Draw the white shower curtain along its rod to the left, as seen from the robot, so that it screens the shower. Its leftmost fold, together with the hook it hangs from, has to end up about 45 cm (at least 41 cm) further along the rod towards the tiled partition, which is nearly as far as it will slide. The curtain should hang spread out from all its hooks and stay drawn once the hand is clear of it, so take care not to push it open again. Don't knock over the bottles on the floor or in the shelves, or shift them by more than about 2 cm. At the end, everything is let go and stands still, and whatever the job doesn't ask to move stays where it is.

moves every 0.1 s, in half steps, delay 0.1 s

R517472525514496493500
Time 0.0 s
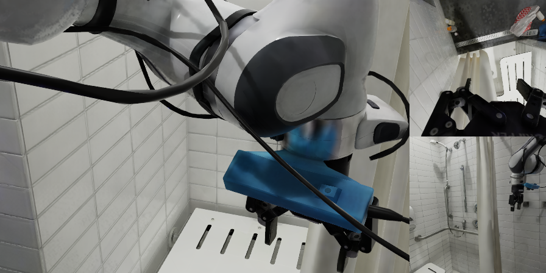C526 R530605375502599510415496552084e436507299

R534444550527492487500
R547418572539488480500
R551402580545484478500
R552398581548484476500
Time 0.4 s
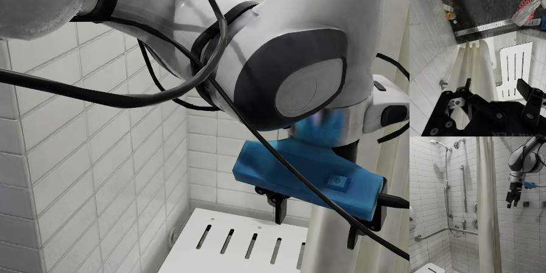C526 R537597384510596525413496548084e436508298

R552396581548482476500
R552398581548482476500
R552400581548482476500
R555400582548484476500
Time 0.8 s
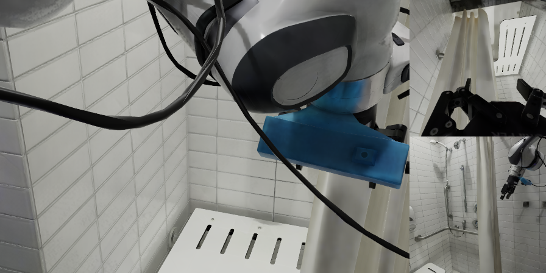C526 R544583396518585549409496541084e437508296

R556400581546484475500
R560402584546484475500
R564404587545484473500
R550432564530488479500
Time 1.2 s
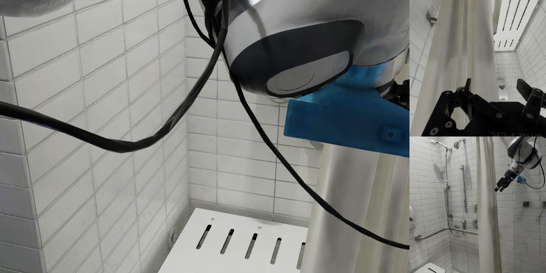C526 R551568407522568570406496533084e441508296

R536462540515492486500
R523482520504496491500
R514490511504498494500
R511492508
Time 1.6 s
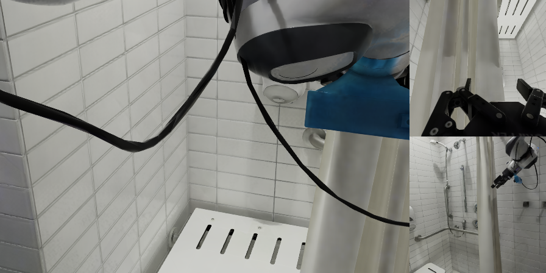C526 R554564411523563574405498531084e443508299

R510492506
R507494505
R506498504
R504500503
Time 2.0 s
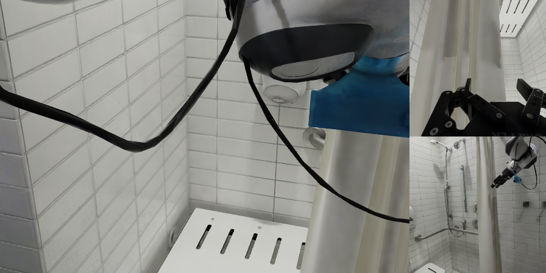C526 R555563412524561575405500530084e444508299

hold
hold
hold
hold
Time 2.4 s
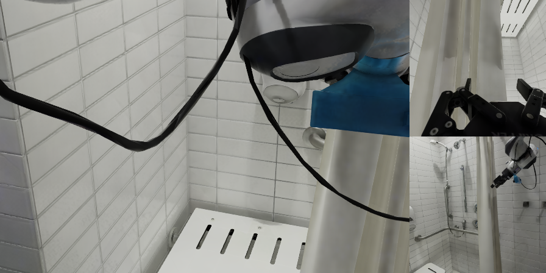C526 R555563412524561575405500530084e444508300

hold
R506500526
R512500550
R514500551
R519504555
R523504551
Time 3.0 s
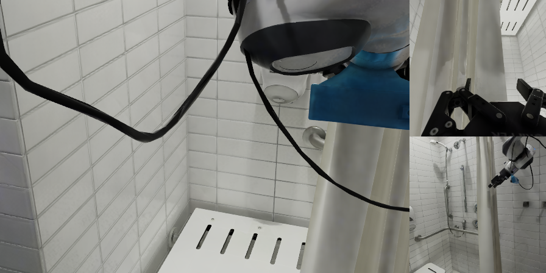C526 R556563418523561576404500530084e446508304

R522502545
R520502539
R516502532
R513502527
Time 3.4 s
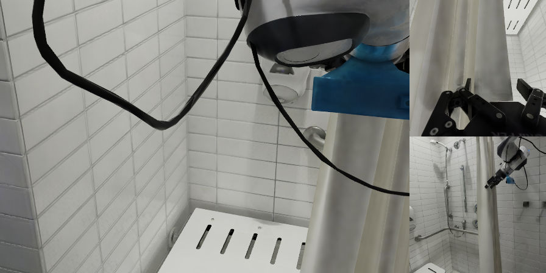C526 R558563425524561575405500530084e448509310

R512500523
R510500520
R507500519
R503502514499500503460
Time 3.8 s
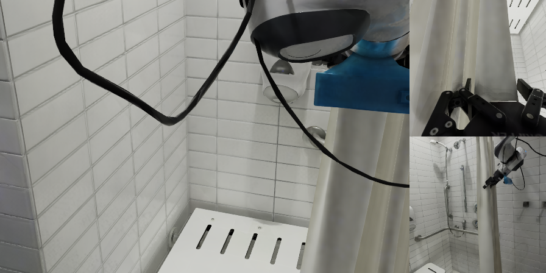C526 R560563428525561575405501531084e449509314

R496502511499500503460
R496502506499500503460
R496502504499500503460
R495502503499500503460
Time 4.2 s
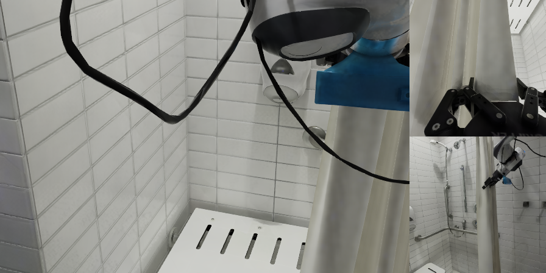C526 R560563429525561575405501530074e449509315

R495502503499500503460
R495502503
R495502503
R495502503
R495502503
R495502503
R495502503
R495502503
R495502503
R496502500
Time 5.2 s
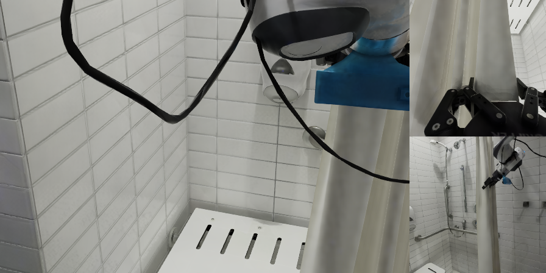C526 R560563429525561575405501530074e449509315

R496502500
hold
hold
R468502507
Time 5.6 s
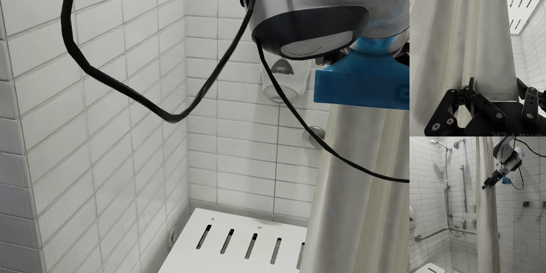C526 R560563429525562575405501530074e449509315

R439502517
R413502523
R394500524
R382500519
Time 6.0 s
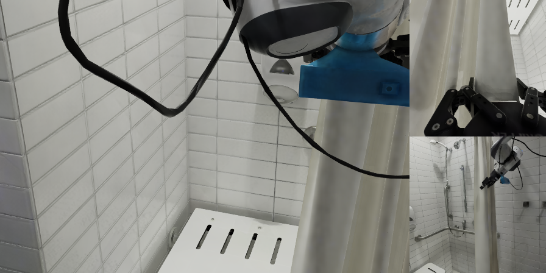C526 R553563434525562574405501532075e447509314

R379500513
R377500510
R377500508
R377498508
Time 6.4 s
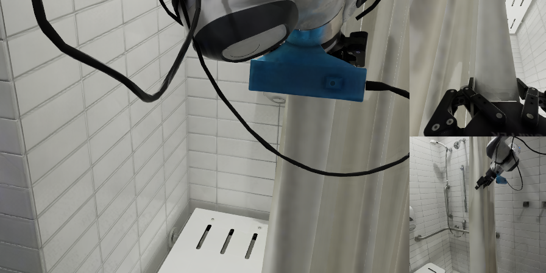C526 R539563439526562574406500533076e444508310

R375498509502494499490
R375498509501492497490
R377498510501492497490
R381498508500492496490
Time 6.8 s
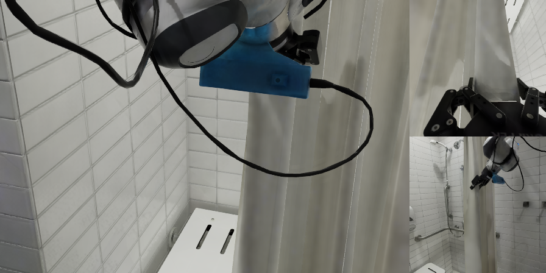C526 R524563443525562574406498534077e440507306

R383498507500492496490
R383496507499492494490
R383496507499492494490
R386496508499492494490
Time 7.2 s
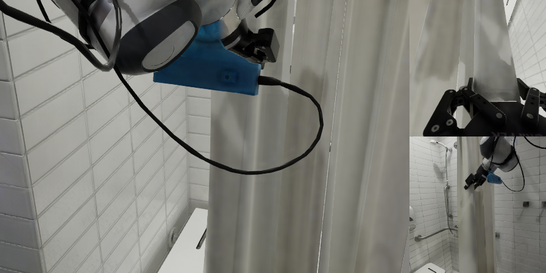C526 R509563447525562575406497534078e437507304

R386496508498492492490
R386496510498492492490
R386496510498492492490
R389496511498494492490
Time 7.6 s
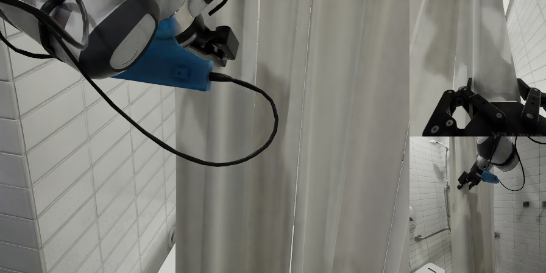C526 R494564451524562575406496533080e432507303

R392496512499494489490
R394494513499494489490
R397494513499494489490
R397494513499494489490
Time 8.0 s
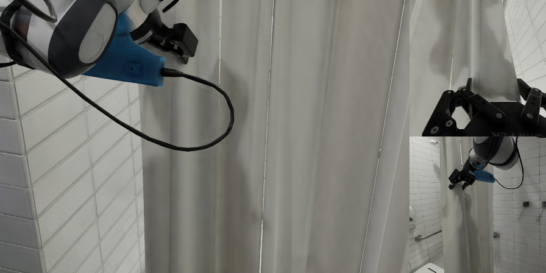C526 R479564455523563574406495533082e426508302

R398494515501494488490
R404494514501494488490
R428494509501494488490
R441494507501494488490
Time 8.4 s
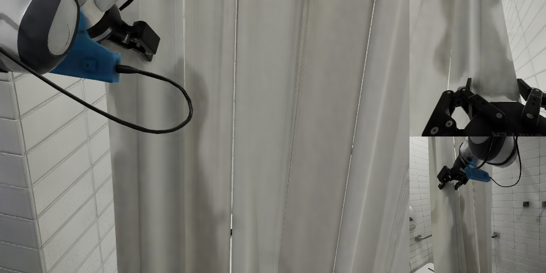C526 R465564458523563574406495533083e421508303

R451494504498494487490
R455494504498492487490
R460494504498492487490
R467494505498492487490
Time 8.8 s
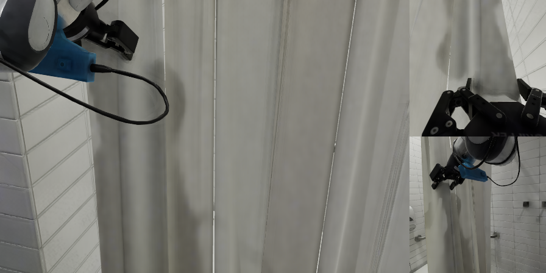C526 R458564459523562575406495534083e418509303

R471494505498492487490
R474494506498492487490
R476496505498492487490
R476496505498492487490
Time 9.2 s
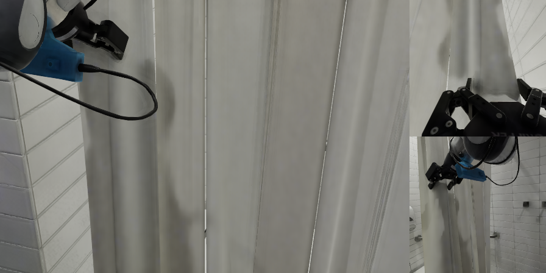C526 R455563460524562575406495534083e416509303

R476496505498492487490
R482496504498492487490
R487496502496492488490
R492496502496492488490
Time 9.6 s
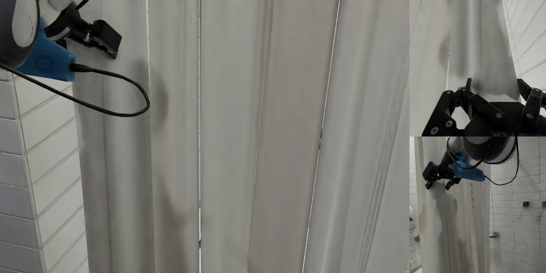C526 R453563461524562575406495534083e415509303

R494496501496490488490
R494496501496490488490
R494496501498490487490
R494496501498490487490
R496496500498492487490
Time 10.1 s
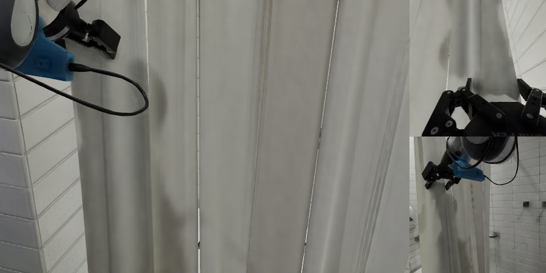C526 R452564461524562575406495534083e415509303

R498494501498492487490
R504494500497494490490
R508494498498496492490
R510492497
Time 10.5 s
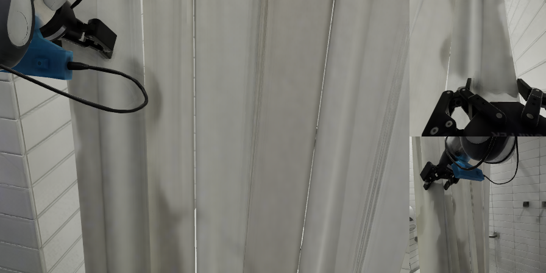C526 R451564461523562575405499531083e415509303

R511492499
R509492500501500497514
R508492498
R506492499
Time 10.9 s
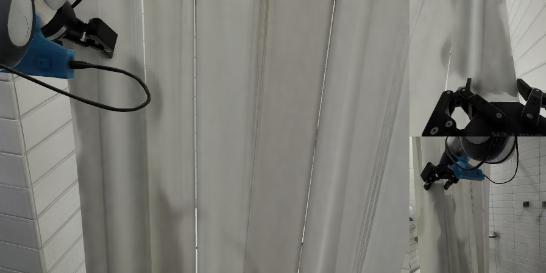C526 R451564461524562575404502529085e415509303

R506492499
R504502498503508510500
R502508499502508513500
R502510499502508513500
